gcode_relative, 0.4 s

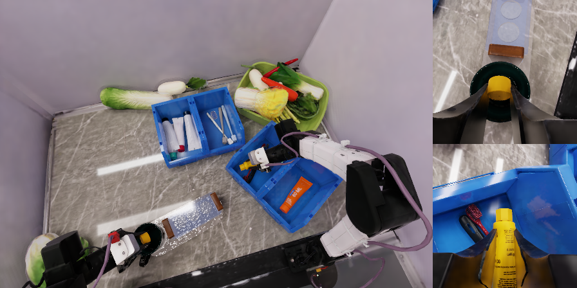R 334 -178 44, 4 86 -50, 96 10 26, 24. L 174 201 121, 30 -81 -50, -94 -34 0, 28. Camera 140 -4 758, 39 -10 -91, -25 -97 0

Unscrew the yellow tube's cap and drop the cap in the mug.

T1 G91 G1 X-0.6 Y0.2 Z0.5 A0.1 B-0.4 C-0.6 S48.4
T2 G91 G1 X-0.4 Y0.0 Z-0.2 A0.0 B0.0 C0.0 S45.8
